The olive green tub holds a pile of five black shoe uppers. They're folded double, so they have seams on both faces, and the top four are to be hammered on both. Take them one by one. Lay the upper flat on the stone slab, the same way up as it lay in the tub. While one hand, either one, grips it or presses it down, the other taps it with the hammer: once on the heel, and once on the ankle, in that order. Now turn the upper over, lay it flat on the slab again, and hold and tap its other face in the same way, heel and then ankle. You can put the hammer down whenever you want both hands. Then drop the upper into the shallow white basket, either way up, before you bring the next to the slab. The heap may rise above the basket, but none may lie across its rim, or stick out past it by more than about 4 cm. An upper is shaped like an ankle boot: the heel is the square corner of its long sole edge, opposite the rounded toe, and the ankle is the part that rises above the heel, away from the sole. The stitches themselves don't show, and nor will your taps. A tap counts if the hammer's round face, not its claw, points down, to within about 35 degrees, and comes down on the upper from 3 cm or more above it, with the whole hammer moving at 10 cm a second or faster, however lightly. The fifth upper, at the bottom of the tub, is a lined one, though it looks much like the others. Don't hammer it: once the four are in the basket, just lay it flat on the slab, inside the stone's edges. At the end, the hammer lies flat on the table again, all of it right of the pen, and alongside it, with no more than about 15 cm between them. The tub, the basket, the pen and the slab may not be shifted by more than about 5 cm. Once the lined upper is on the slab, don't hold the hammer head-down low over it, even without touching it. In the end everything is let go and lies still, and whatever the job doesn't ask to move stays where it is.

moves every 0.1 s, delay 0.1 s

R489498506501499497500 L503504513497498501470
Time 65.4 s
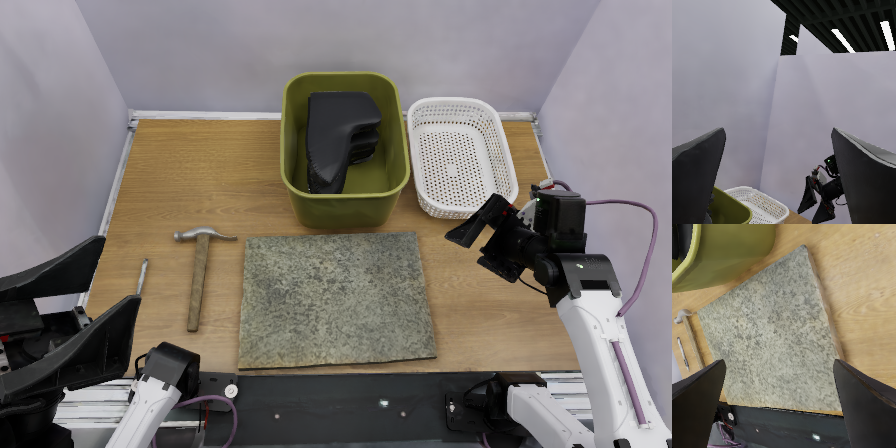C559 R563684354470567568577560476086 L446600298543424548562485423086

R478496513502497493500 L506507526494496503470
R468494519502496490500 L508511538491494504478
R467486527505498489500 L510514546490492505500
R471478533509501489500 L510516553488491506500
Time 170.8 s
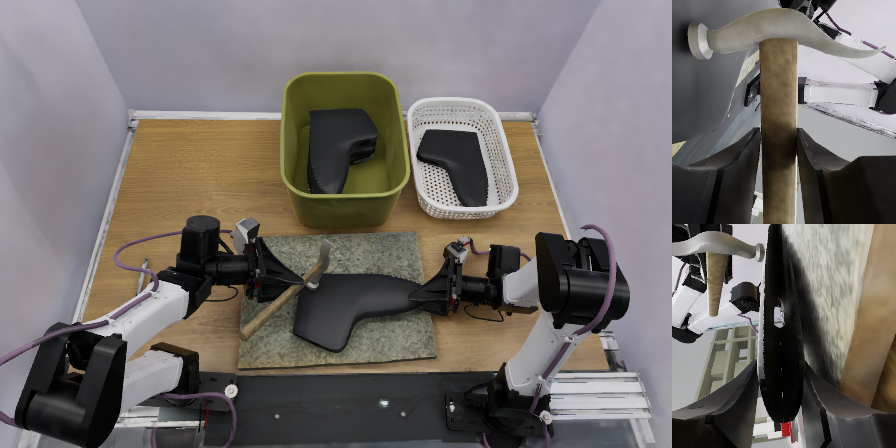C559 R541723343403512519512599495030 L485701339594529517525406524028

L506488495498495506490
L506487496497495506490
L508479491496497504490
L509476486494499503490
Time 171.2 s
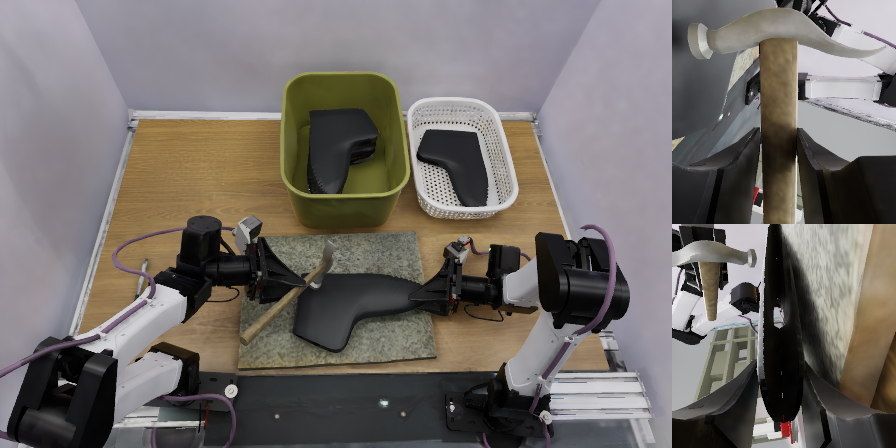C559 R541723343403513519512599495030 L487697337594530518526406520028

L510478481493500503490
L510475475493502503490
L510476473493502503490
L506485479493501503490
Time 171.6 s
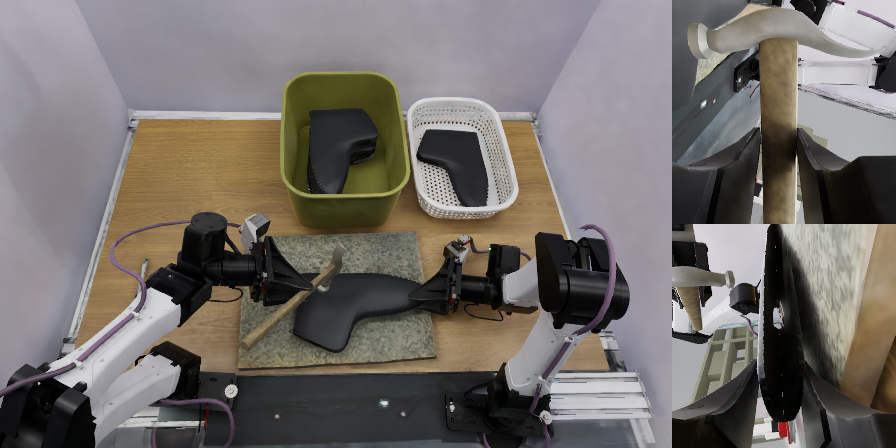C559 R541723344403513519512599496030 L491689330594530512528406518028

L504494476494502503490
L502503474494502503490
L498515474495503504490
L494525474496503503490
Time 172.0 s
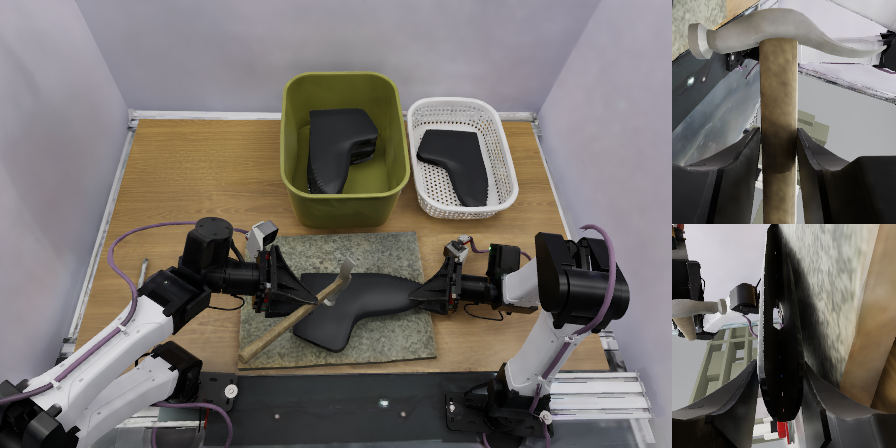C559 R541723344403513519512599497030 L493684321595531505530406517028

L488540487495500503490
L485553493494499504490
L484554498495498503490
L484549501
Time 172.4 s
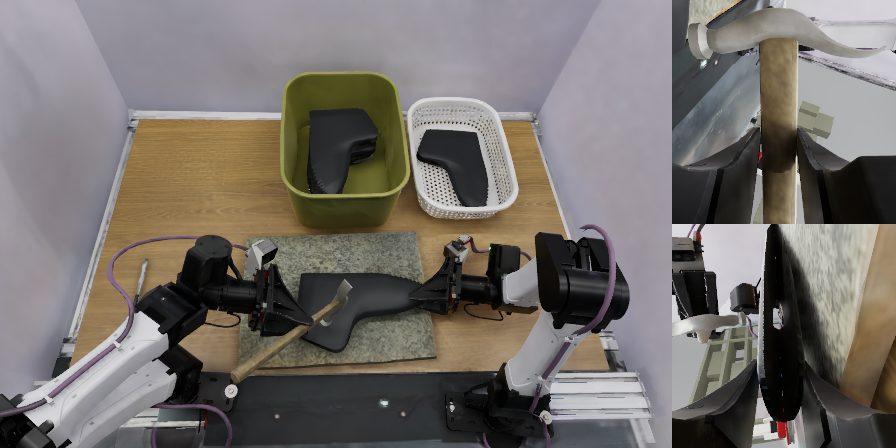C559 R541723344403513519512599497030 L491693316594533502532407519028

L485545500
L485544498
L494522497
L502505498499499503490
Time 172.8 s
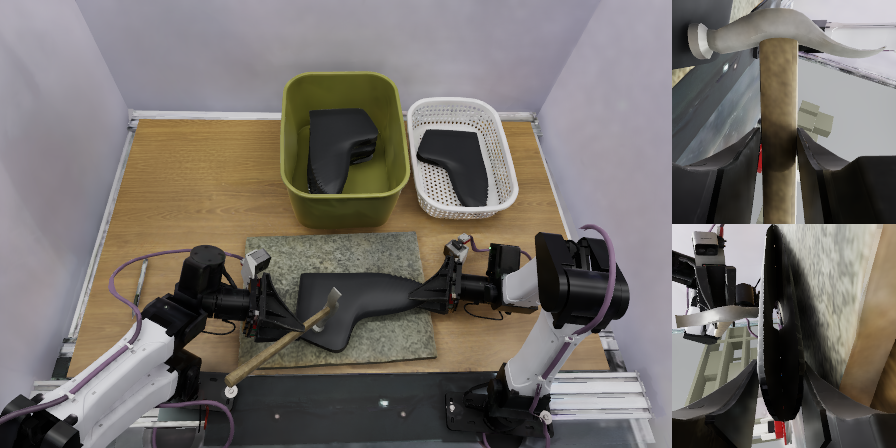C559 R541723344403513519513599498030 L487701316596529501528406517028

R500500498 L508489499497497506490
R500500498 L508487501496496506490
R500500498 L503475507495494505490
R500500498 L497469511495492504490
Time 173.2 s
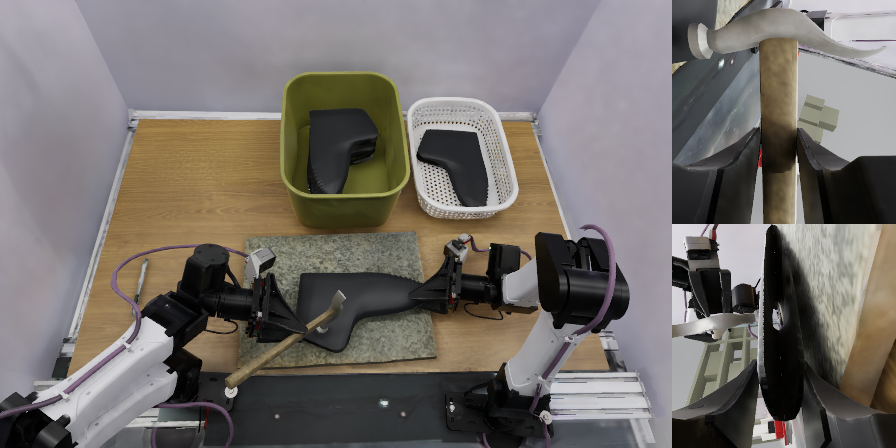C559 R541723344403513520513599498031 L489697315595530499530406514028

R500500498 L493464512494491504490
R500500498 L488462516495490502490
R500500498 L483466520494488502490
L482476519493489502490
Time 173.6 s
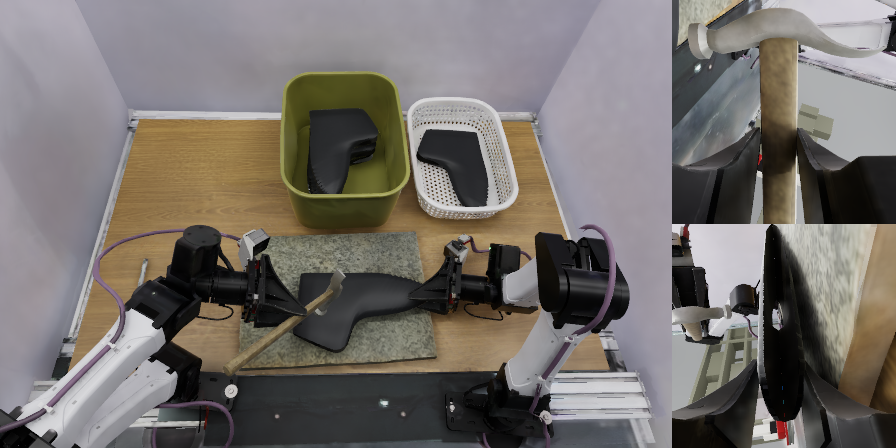C559 R541723344403513520513599496031 L488684320595530506529406515028

L479480519494490501490
L477483520494490500490
L474487524494489499490
L473488525495488499490
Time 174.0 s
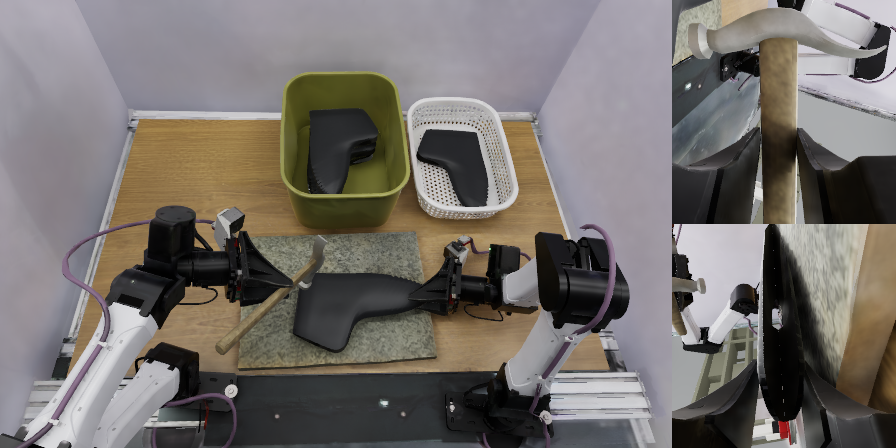C559 R541724344403513519513599495031 L482676329593530520526406520028

R500483500502501501490 L476491521495490498490
R500468500501502501490 L479492517496492497490
R500458500501503501490 L483494512496494497490
R501447501502505502490 L484495512496495496490
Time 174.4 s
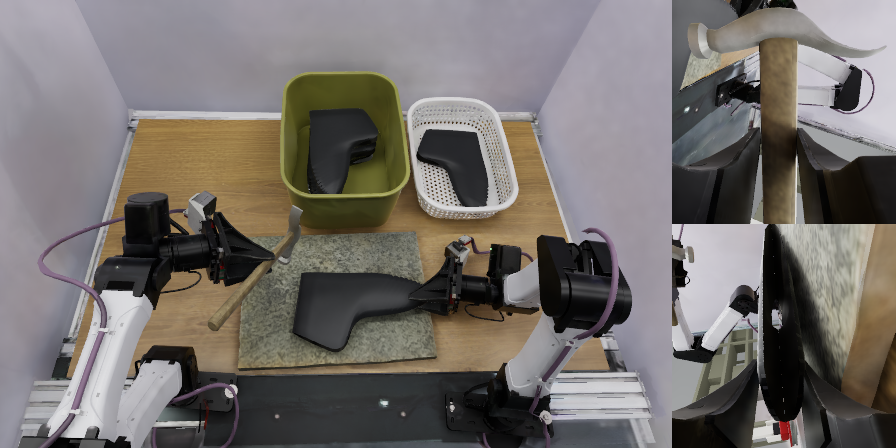C559 R542722344404516521515599496031 L474673338589531534523406525028

R502443498499504505490 L485494513497494496490
R502442492495503508490 L485495514497494496490
R505440492494503510490 L484495515497493496490
R508439493494504511490 L484494516498493496490
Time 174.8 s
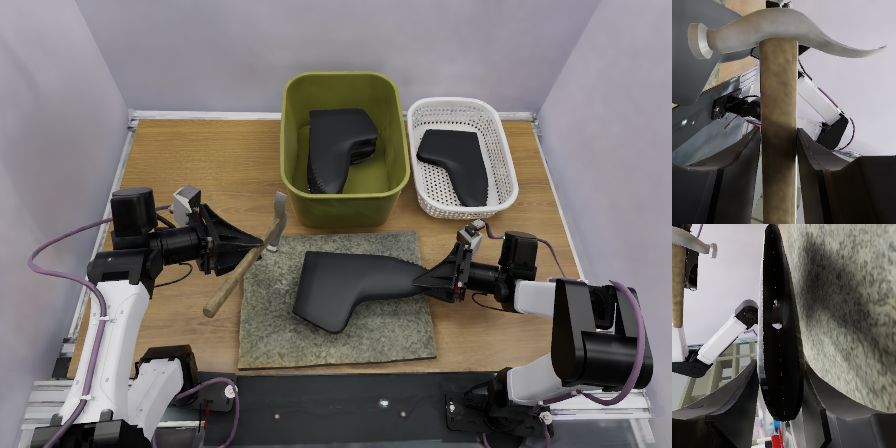C559 R543709346406518530519598501031 L469673344586530541520406528028

R510439495495504512490 L483494518499493496490
R511438496496503512490 L484494518500493496490
R512436497497503512490 L484494519500493496490
R512434497498502511490 L484494519500492496490
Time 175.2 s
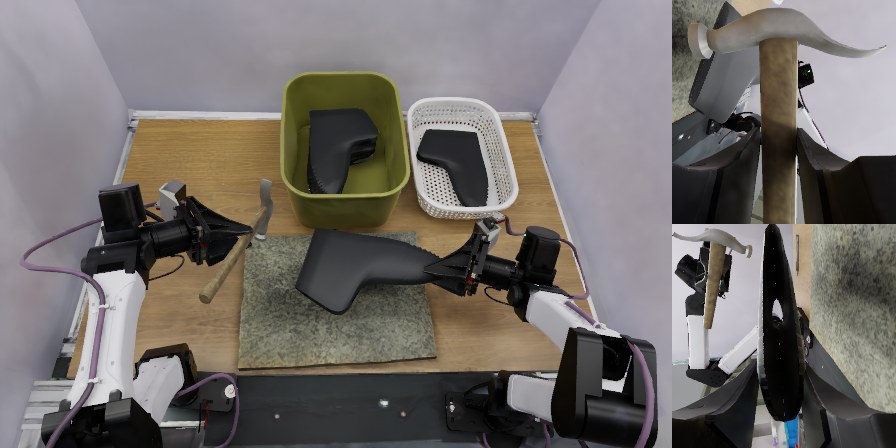C559 R546696347409514539515599498031 L464673351582530548516406531028

R513431498500503511490 L485493518500492495490
R513432498501503511490 L485493517500493495490
R513435498501504511490 L486495516500493496490
R516440505503508509490 L486497516499493496490
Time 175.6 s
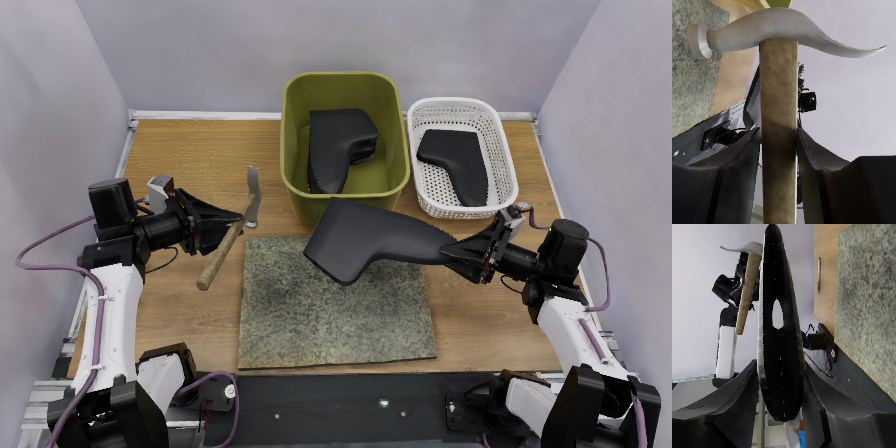C559 R551682350413510549508600496031 L459672357578528555513406531028

R519441512505513508490 L487497515499493496490
R514452509505510505490 L490497511499495496490
R515460514506513504490 L490499510498495497490
R515465518507516503490 L490500510498494497490
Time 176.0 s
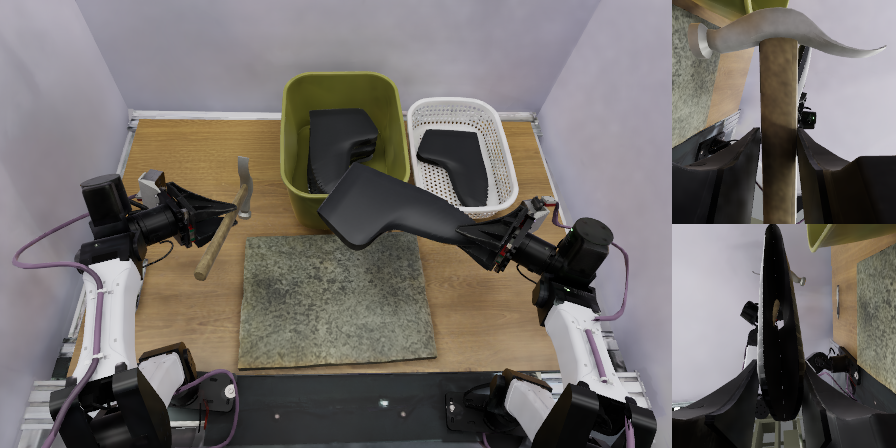C559 R556673355421506561502600494031 L456671361576527560510405530028

R519469524507521503490 L490501510497494497490
R521470528508524502490 L490500510498494497490
R522471529509525501490 L492502508497495498490
R522472530510526501490 L493503506497496498490
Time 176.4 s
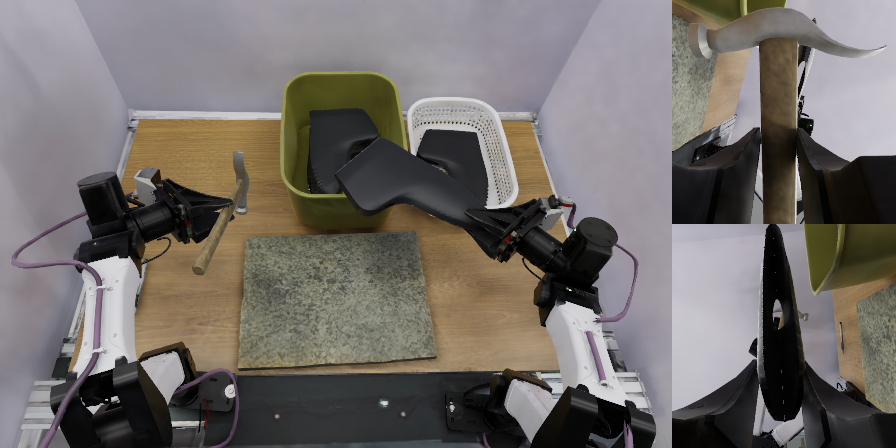C559 R562671363436507577501600491031 L455671363574525562507405530028

R521471530511526501490 L495503503497496498490
R520470531512525501490 L495503503497496499490
R520469531512525501490 L496503502498497499490
R521469532512526502490 L496503502498497499490
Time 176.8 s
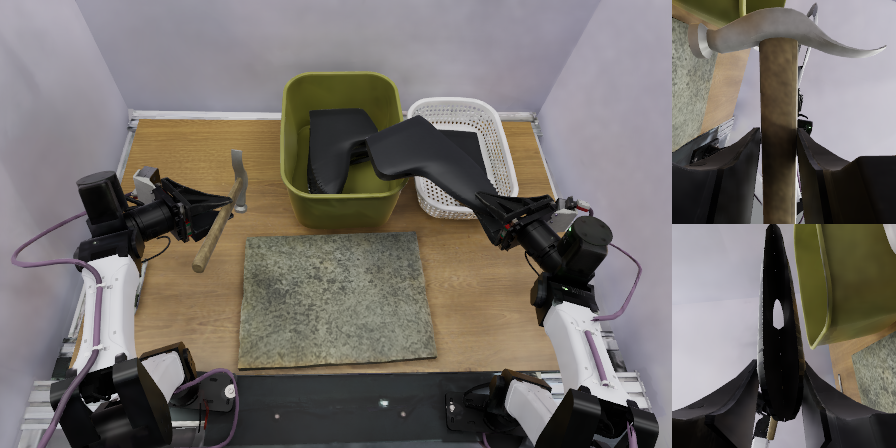C559 R569673372459509591502600490031 L454671364574525562507405531028

R522466533513527502490 L496503502498497499490
R523460534515527502490 L497503501498497499490
R525455535517528502490 L498504500
R526449536520528502490 L500504499
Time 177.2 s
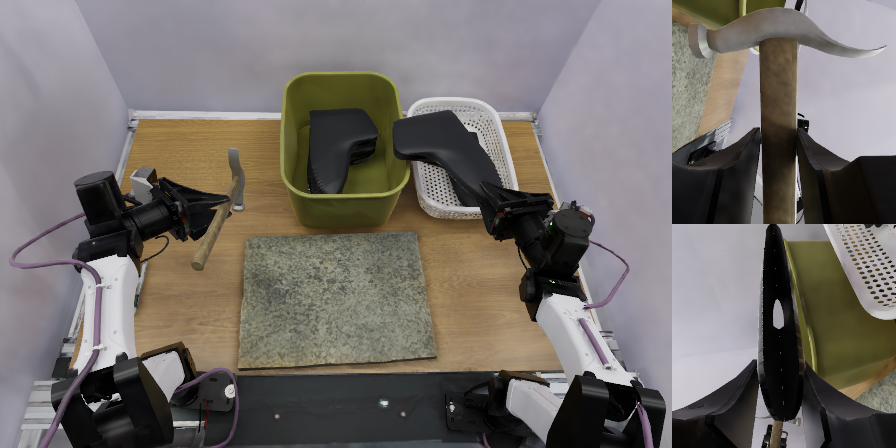C559 R575678381485516598503599485031 L453670364573525564505405532028

R524448536521527502490 L501504499
R523448537521525503490 L501503498
R518454536520519504490 L501502498
R513458535519513505490
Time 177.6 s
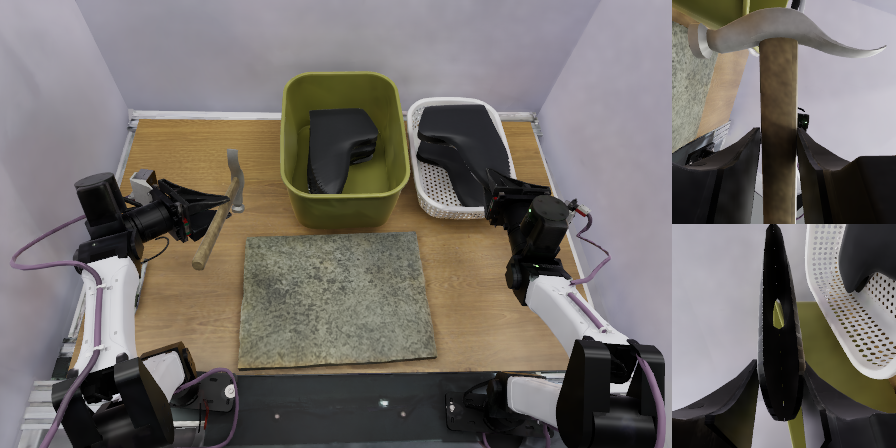C559 R582682392511518598505598481031 L453671364572526564504406533028

R507463532518507506490
R501466531517503507490
R496469529516500507490
R493471529516498507490
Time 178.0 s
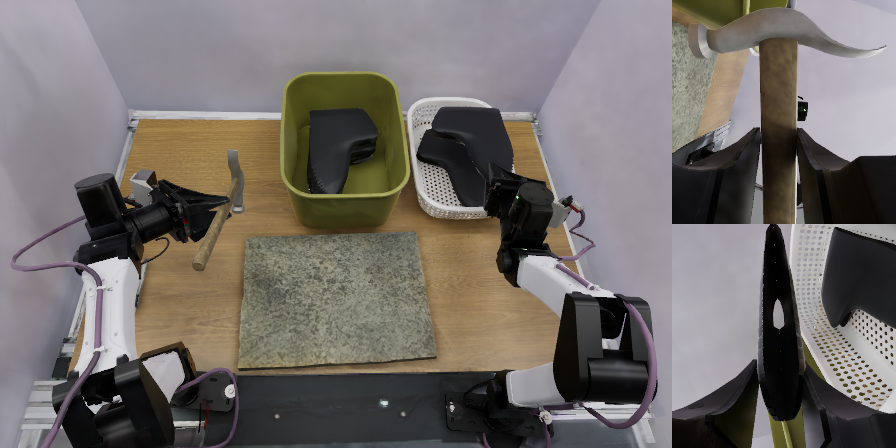C559 R586690400522523595504597476031 L453671364572526564505406533028

R492475525514497507490
R492478522513497507490
R492478519513497507490
R492475519514497507490
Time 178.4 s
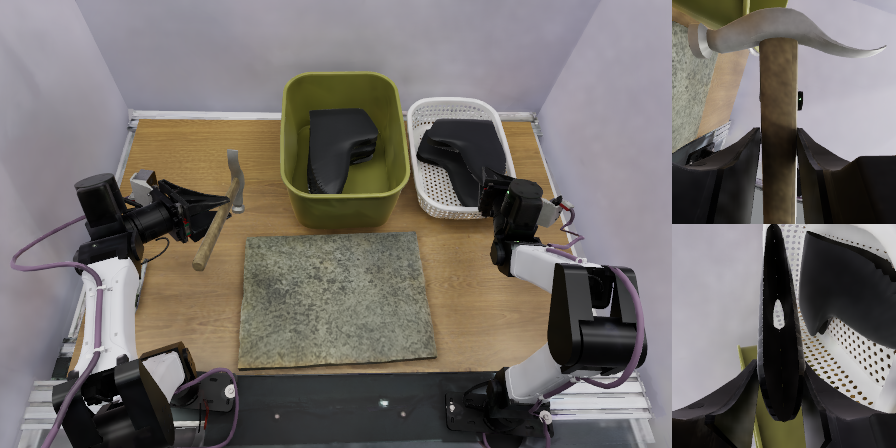C559 R587700404523530592504595468031 L453671364572526564505406533028

R492471519515497507490
R491461518518497507490
R491461517517497507490
R491464516516497507490
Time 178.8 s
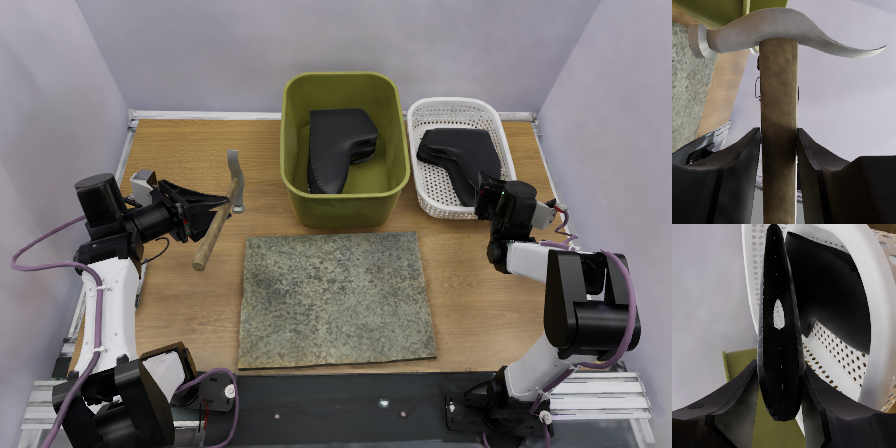C559 R587705406523533591503594465030 L453671364572526564505406533028

R491467516515497507490
R491469515514497507490
R491471514513497506490
R491473513512497506490
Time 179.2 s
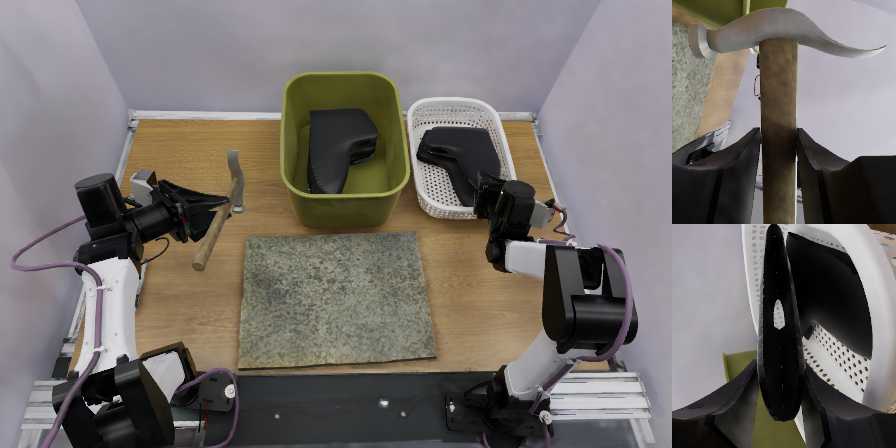C559 R587706407523533592503594466030 L453671364572526564505406533028

R491474513511496506490
R491475513511496506490
R491474511511496506490
R491474510511496506490
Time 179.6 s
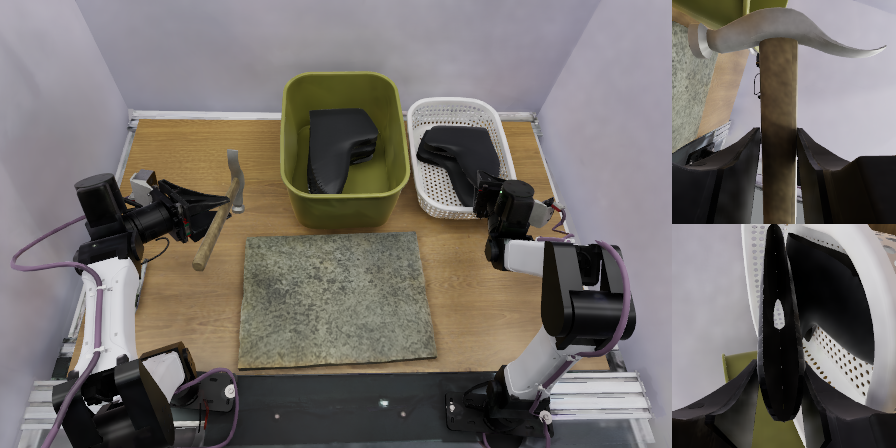C559 R587707408523532592503594466030 L453671364572526564505406533028

R491474509511496506490
R491473509511496506490
R491473509511496506490
R492474509510497505490
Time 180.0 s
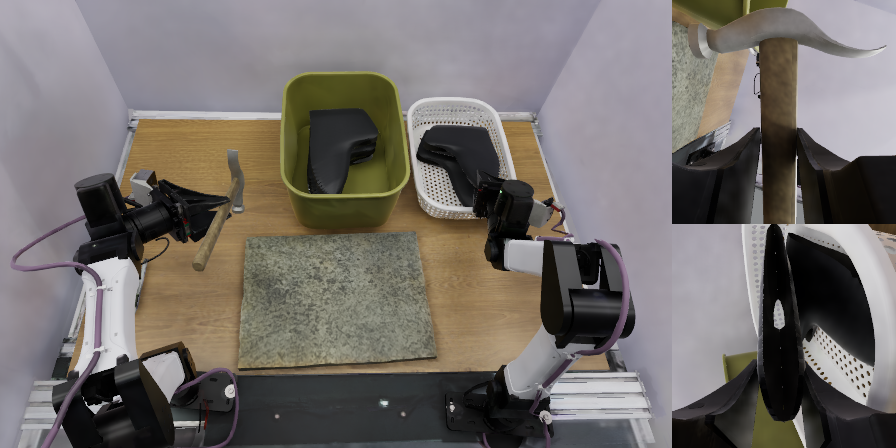C559 R587707409523532592502594466030 L453671364572526564505406532028

R493474508510497505490
R495476507509498503490
R497479506508499502490
R499483504506500501490
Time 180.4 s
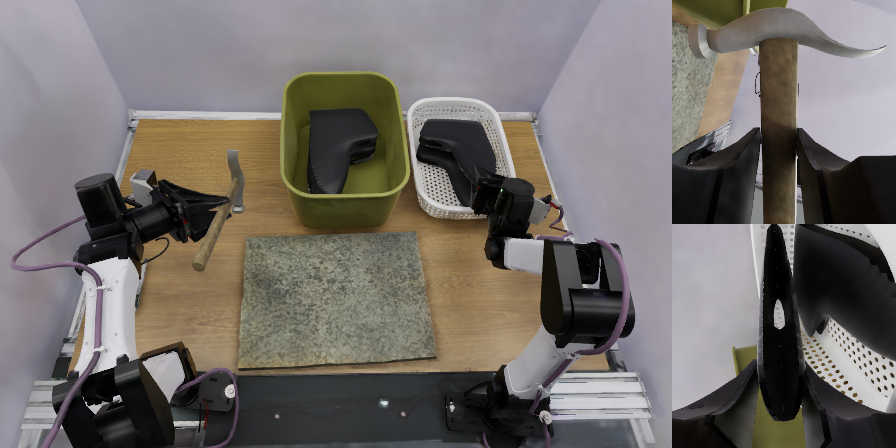C559 R585704410519529594499595470030 L453671364572526564505406532028

R500488502504501500490
R501493500
R501496499
R501498499
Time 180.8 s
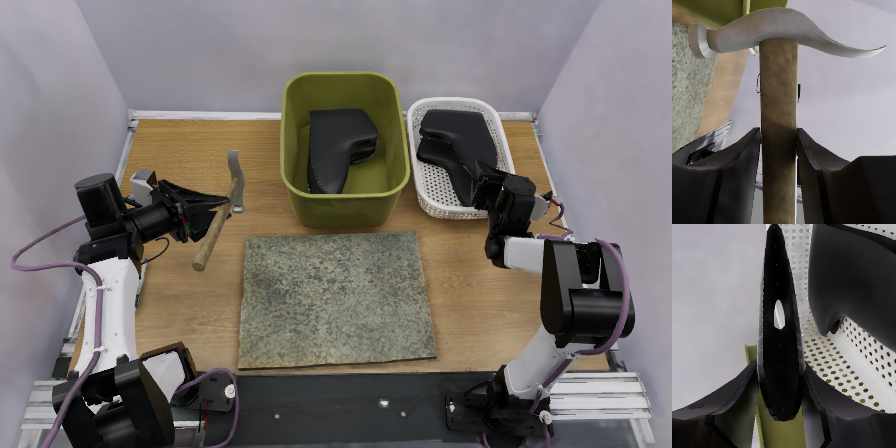C559 R584701411518526595498597474030 L453671364572526564505406532028

R501498499
R502498499
R502498499
R502498499
R502498499
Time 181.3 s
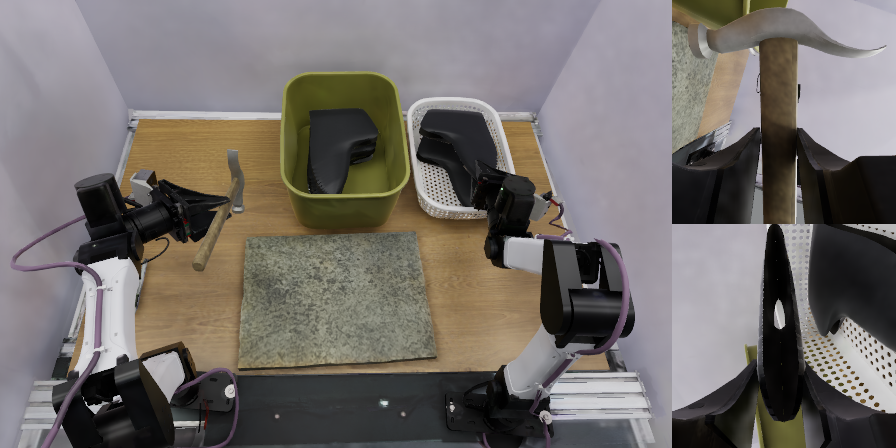C559 R584701411519525595498597474030 L453671364572526564505406532028

hold
hold
R500502499
R500503499
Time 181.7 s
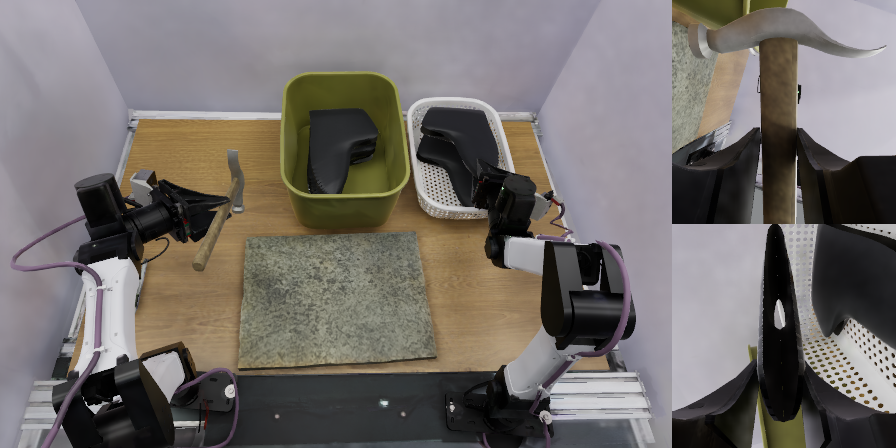C559 R585700411519524595498597475030 L453671364572526564505406532028

R500503499
R500503499
R500504499494500501530
R500504499488500503530
R500504498483500504529
R500508497479500505500
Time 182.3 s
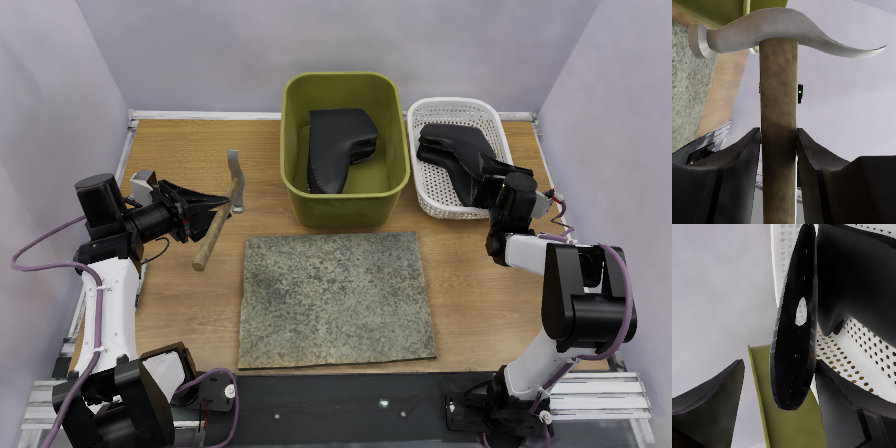C559 R585698412519527595498596473058 L453671364572526564505406533028

R500519493474500506500
R499530490470500507500
R498535485467500508526
R498534482467500508526
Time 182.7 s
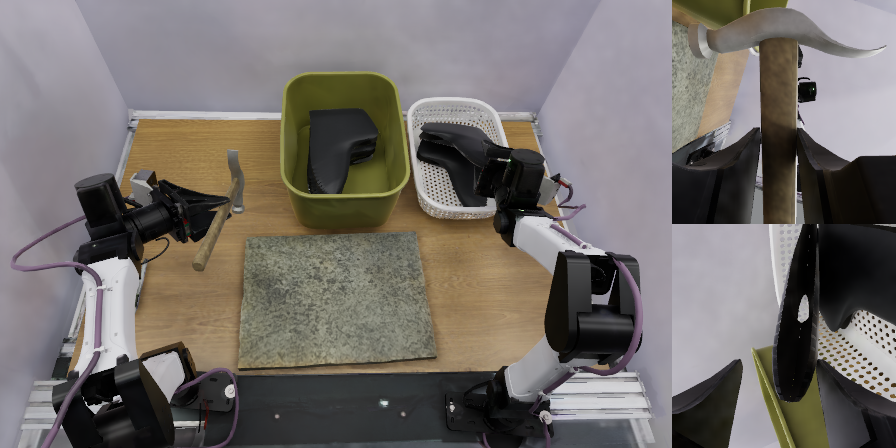C559 R585692414518539590494592462063 L453671364572526564505406533028

R498530474467500508519
R498527468467500508500
R499526462466500508500
R500522459466500508500
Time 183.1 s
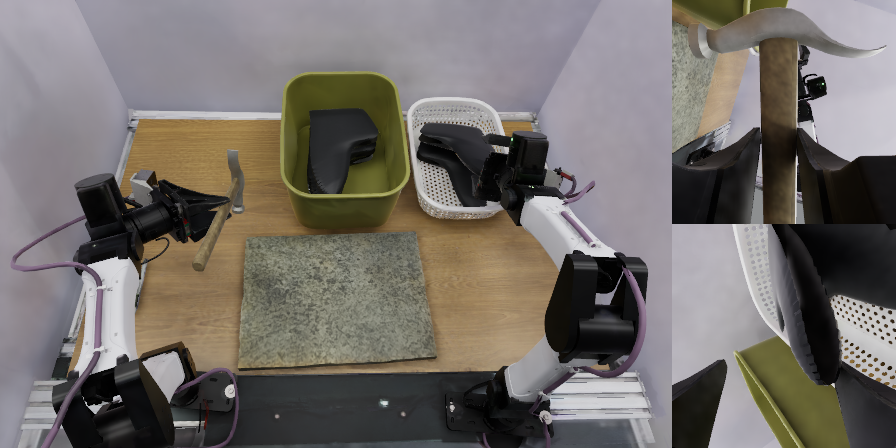C559 R583693411515557580490582443085 L453671364572526564505406533028

R496514465473495501500
R490509470478489494500
R485506474482483489500
R482503478485479485500
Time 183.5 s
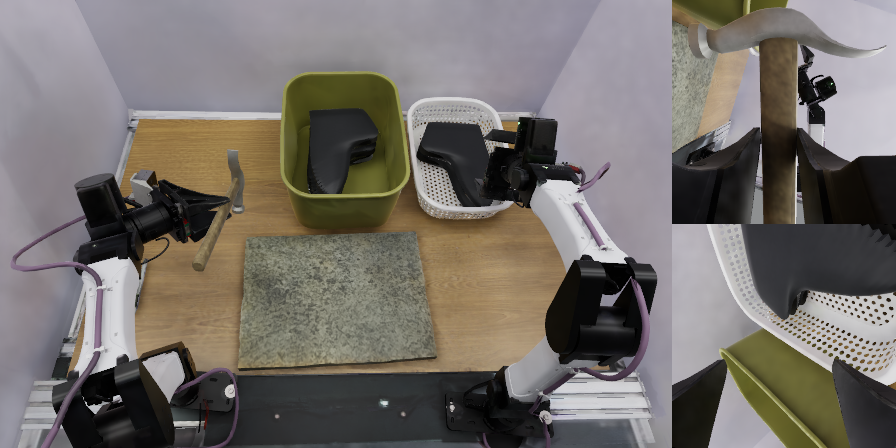C559 R583688407513568572492573432085 L453671364572526564505406533028

R478499482487477483500
R477500483488476482500
R477502484488476481500
R477505485488476480500
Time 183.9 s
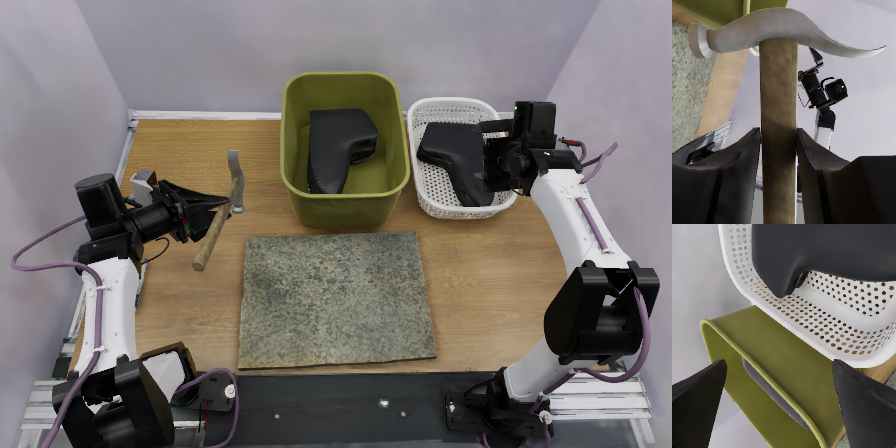C559 R577680406509568573516571432085 L453671364572526564505406533028

R476511486487476479500
R475515487487477479500
R474523488486477478500
R473529490485478477500
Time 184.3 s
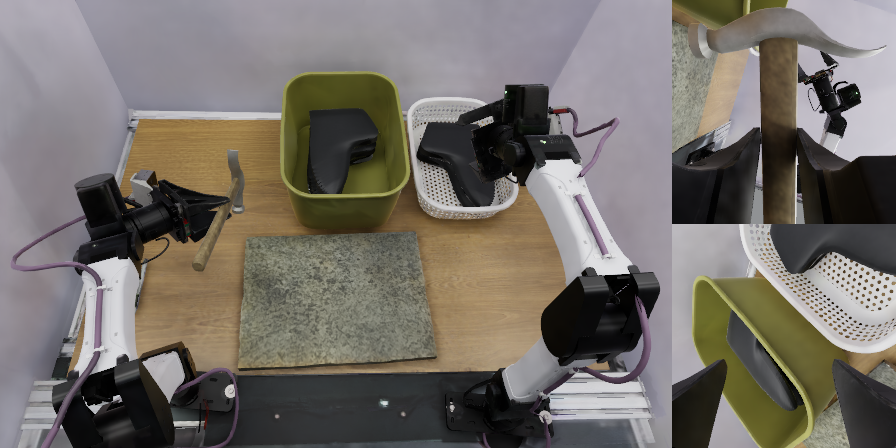C559 R568671405504565576542568440085 L453671364572526564505406533028

R471533491485478477500
R470533492486478477500
R469534491487478477500
R469534492488478476500
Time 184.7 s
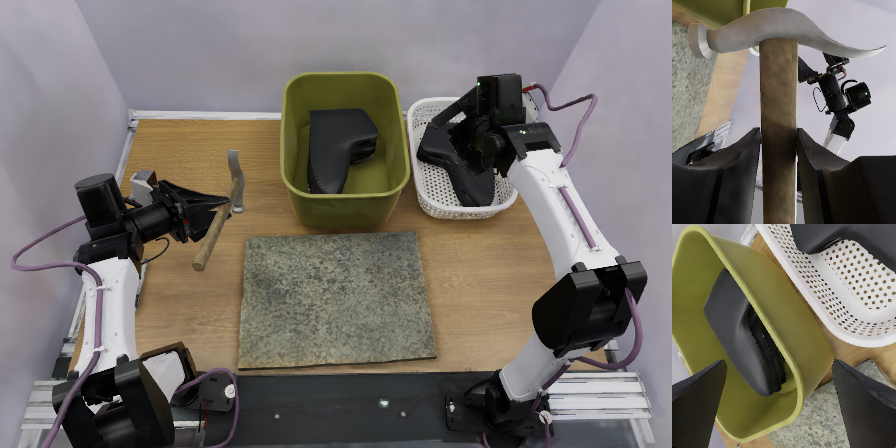C559 R557670405500566575565557451085 L453671364572526564505406533028

R469534493488478476500
R469533494489478476500
R469534494489479475500
R470534493489479475500
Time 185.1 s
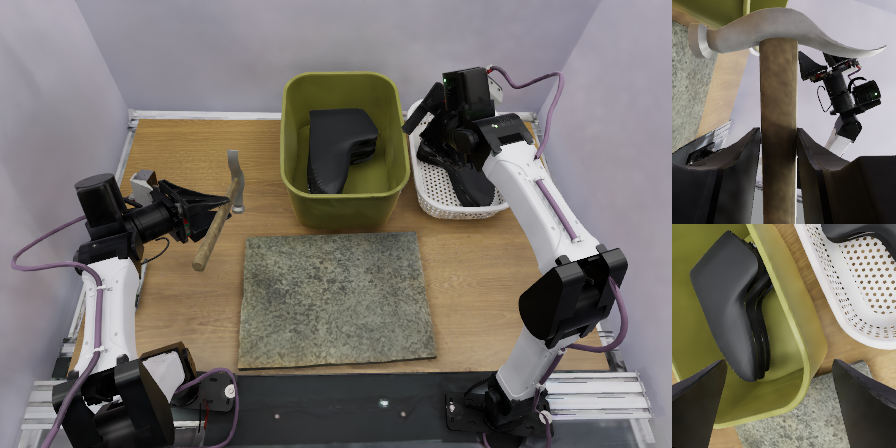C559 R545670405495566575583544467085 L453671364572526564505406533028

R469534493489479475500
R470535493489479474500
R470537493489480475500
R470540493489480475500
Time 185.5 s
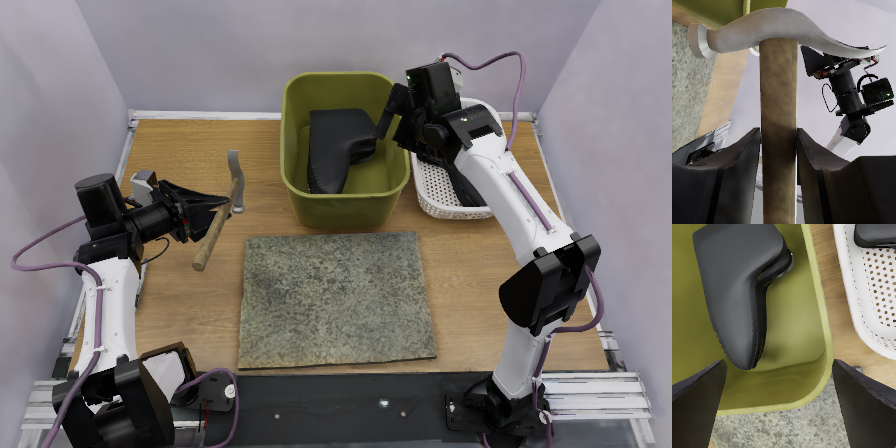C559 R532670406491566574595529486085 L453671364572526564505406533028

R470544492489482477500
R471547492489484478500
R473550492488488480500
R473551493489490482500
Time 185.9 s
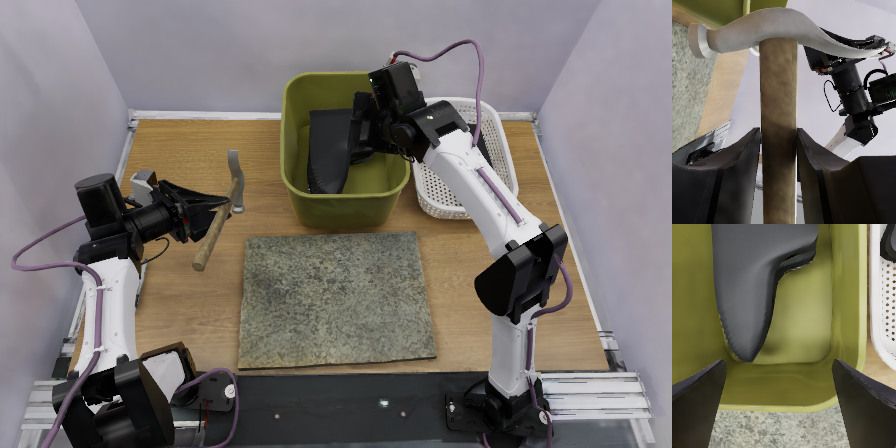C559 R519673406487568572599515503085 L453671364572526564505406533028

R475555494489494485500
R478558493489496486500
R481557493489498488500
R484554494490500490500
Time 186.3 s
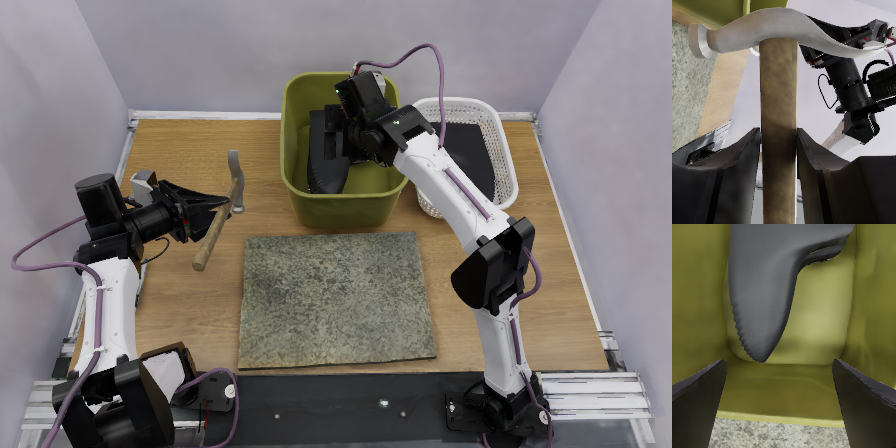C559 R509680406487570570599508511085 L453671364572526564505406533028

R488550494490501491500
R495542494491501492500
R496539495492502493500
R498538494492502493500
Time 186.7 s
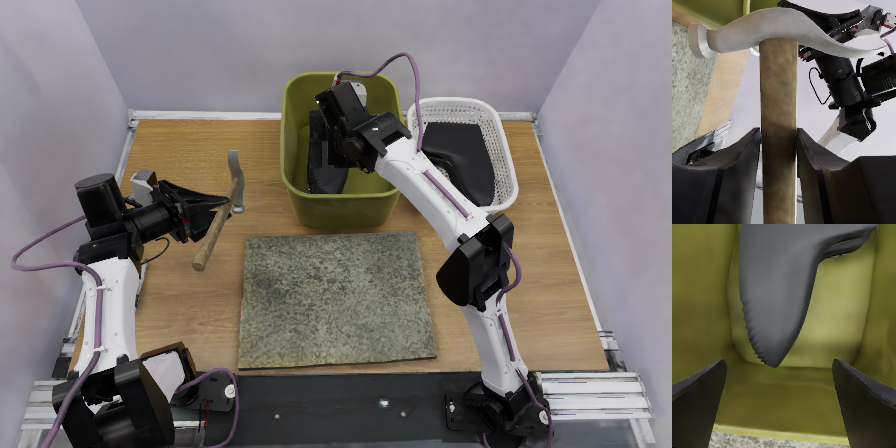C559 R503686406487572569599506512085 L453671364572526564505406533028

R497539494492502493500
R496541495491502493500
R496541495491502493500
R497539495492502493500
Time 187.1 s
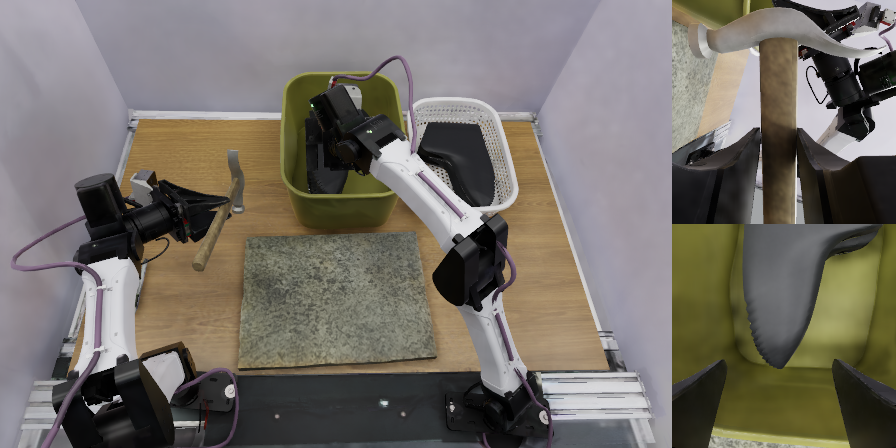C559 R501688406488572568599506512085 L453671364572526564505406533028

R499540493491502493500
R500538492491501492500
R502537493491501493500
R504536493491501492500
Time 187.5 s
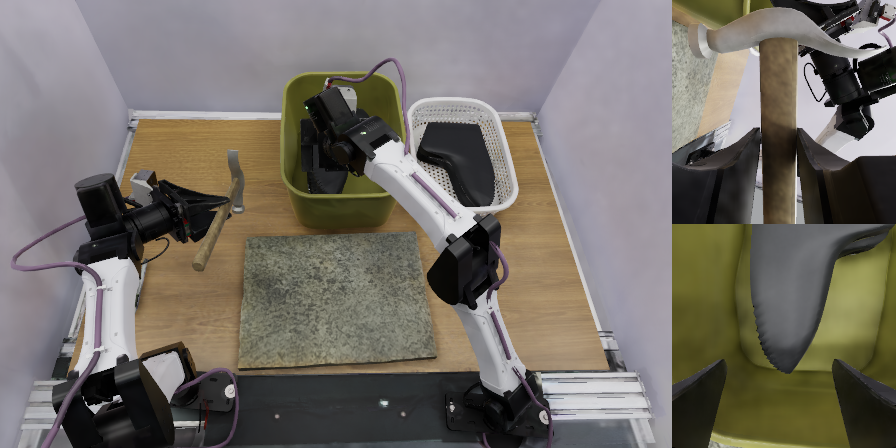C559 R499689406487572568599506512085 L453671364572526564505406533028

R506535492491502492500
R506535492491502492500
R506535492491502492500
R506533491492501493500
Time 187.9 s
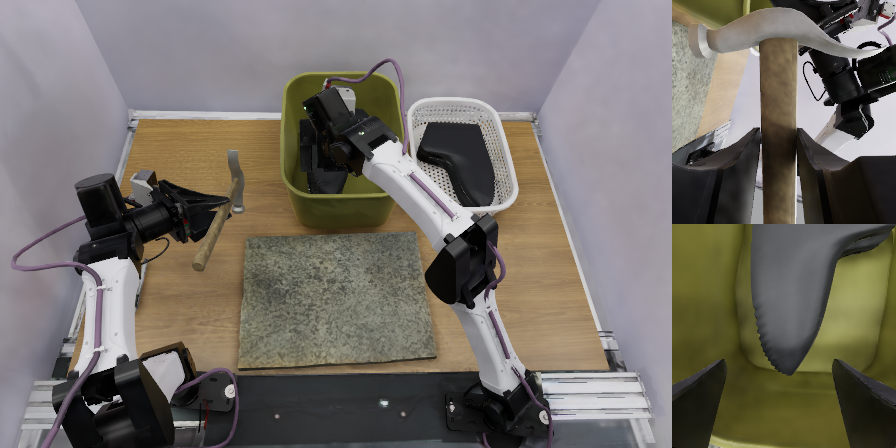C559 R499691407489573568599505511085 L453671364572526564505406533028

R505523492494500494500
R505510494497500497500
R503503497
R502502499
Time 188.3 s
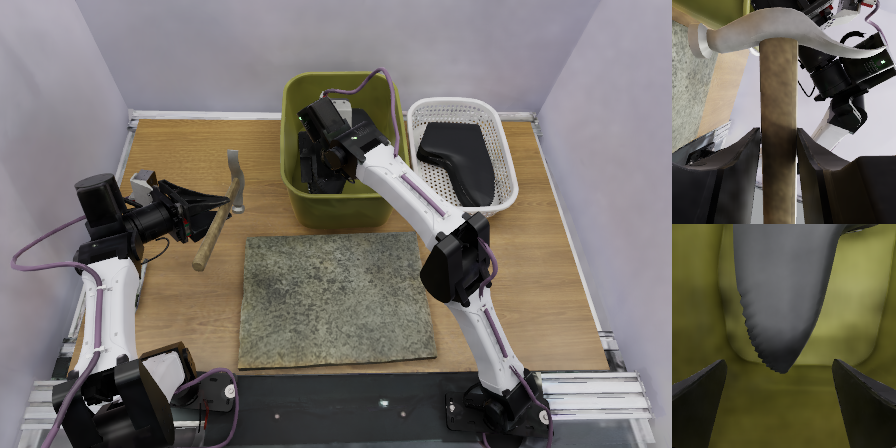C559 R500698405493577563599501510085 L453671364572526564505406533028

hold
hold
R501498500
R500496500
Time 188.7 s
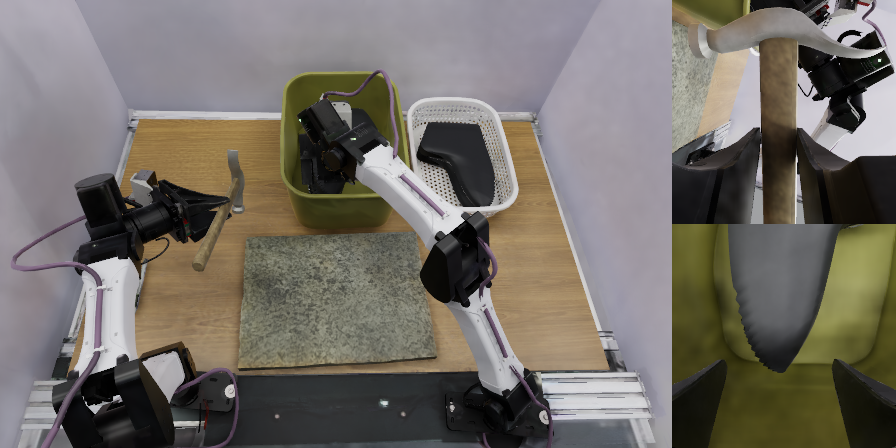C559 R500699404494578562599500510085 L453671364572526564505406533028

R500495501
R500494502
R500494501
R500494501
R500493502
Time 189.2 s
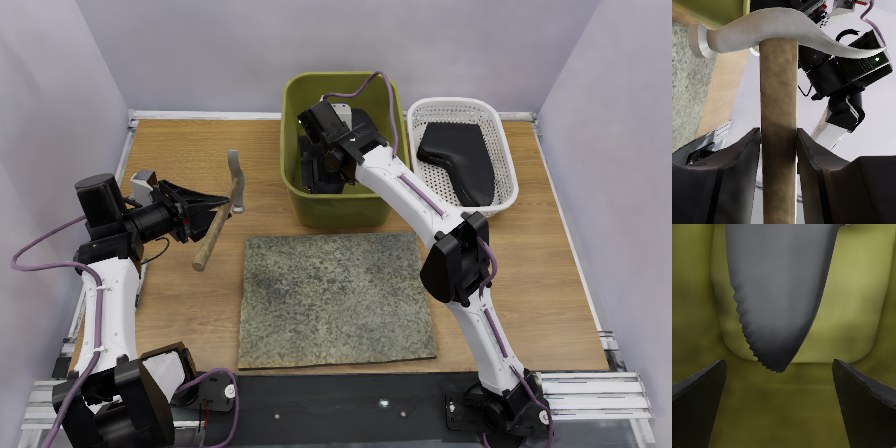C559 R500700404494578562599499510085 L453671364572526564505406533028

R499492502
R499491502
R499491502
R499492502
R499492502
R499492502
R499494502
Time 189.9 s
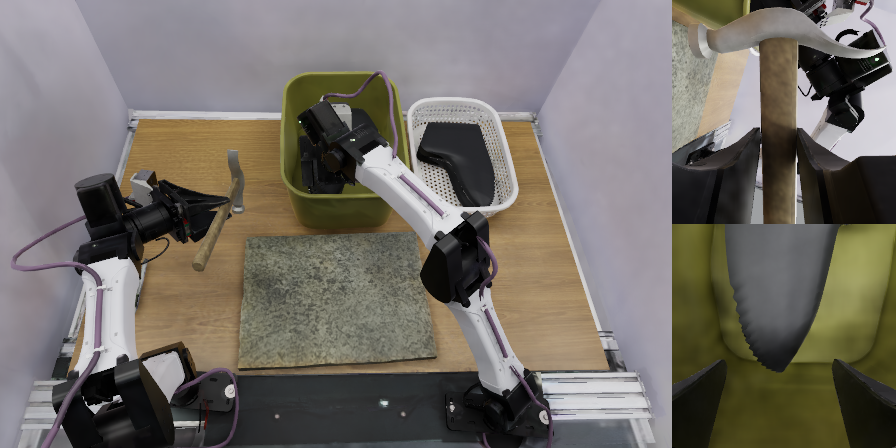C559 R500700404494578562599500510085 L453671364572526564505406533028

R499496501
R500498501
hold
R498509509503501501500
R496520516506502501500
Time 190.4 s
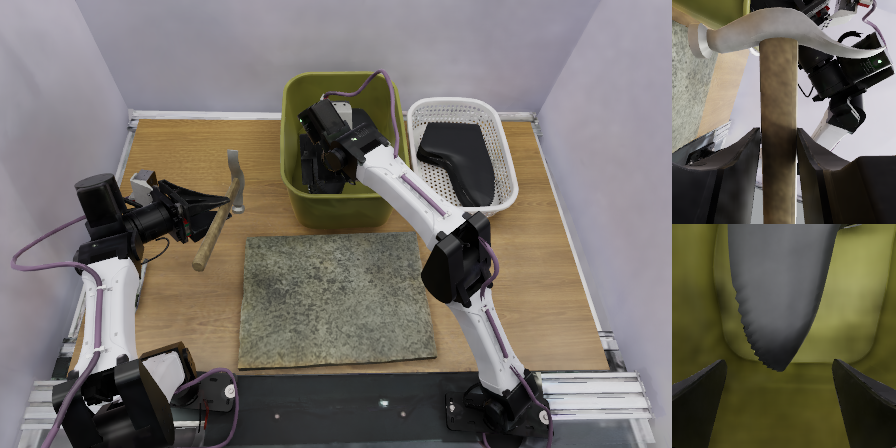C559 R500699404493578563599500510085 L453671364572526564505406533028

R495529519506502501500
R497536518505502499500
R497534519504501499500
R499534520503501499500
